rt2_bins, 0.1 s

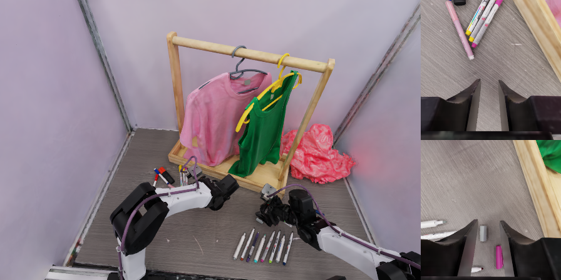R 277 -119 76, 50 69 -52, 84 -54 10, 32. L 328 123 71, 63 44 -64, 64 -76 11, 27. Camera -104 59 864, 68 4 -73, 7 -100 1

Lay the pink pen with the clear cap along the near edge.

0 128 128 128 128 128 128 164 130 135 126 128 129 136 176
